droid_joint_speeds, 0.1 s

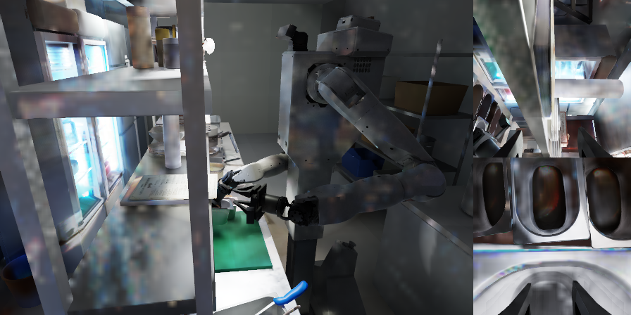R joints 4 0 31 91 -27 -41 -42, 514 32 141, 64 -1 -77, 2 -100 3, 31. L joints -43 33 30 -115 128 41 8, 393 420 421, 85 -52 0, -1 0 100, 42. Camera 472 1241 856, -9 -94 -34, -100 10 0

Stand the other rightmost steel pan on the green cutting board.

[0.08, -0.05, 0.01, -0.03, -0.07, -0.19, 0.09, 0.22, 0.00, 0.00, 0.00, 0.00, 0.00, 0.00, 0.00, 0.53]
